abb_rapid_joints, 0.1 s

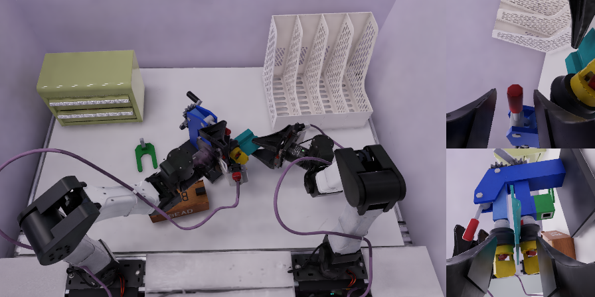R joints 6 102 24 71 -49 90, 325 -119 130, 57 82 -9, -14 -2 -99, 50. L joints -52 87 37 51 -3 70, 313 -26 227, 65 -76 1, -25 -23 -94, 45. Camera -165 16 952, 51 -4 -86, -4 -100 2
T_ROB_R: MoveAbsJ [5.6,102.3,23.8,70.6,-48.8,90.0], vmax, fine, tool0;
T_ROB_R: g_MoveTo 50.3;
T_ROB_L: MoveAbsJ [-51.7,87.2,37.2,50.7,-2.8,70.1], vmax, fine, tool0;
T_ROB_L: g_MoveTo 45.0;

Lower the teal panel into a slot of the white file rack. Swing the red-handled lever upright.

T_ROB_R: MoveAbsJ [6.3,103.2,24.5,70.8,-47.6,90.3], vmax, fine, tool0;
T_ROB_R: g_MoveTo 50.0;
T_ROB_L: MoveAbsJ [-51.4,88.5,37.8,51.1,-3.2,70.3], vmax, fine, tool0;
T_ROB_L: g_MoveTo 44.4;
